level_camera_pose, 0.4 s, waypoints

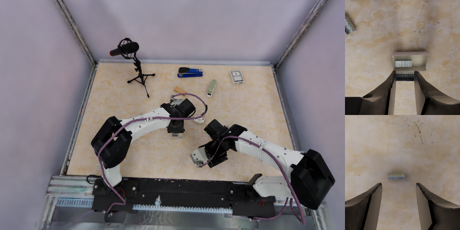R 176 862 230, -30 94 -15, -46 -1 89, 47. L 5 859 360, 4 94 34, 100 -3 -4, 24. Camera 913, -1 89 46, 100 1 0
R544715307470594485454499589047 L501715340504594534600497496024

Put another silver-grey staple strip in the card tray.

R544716307470594485454500589048 L501719339501594534600500496019
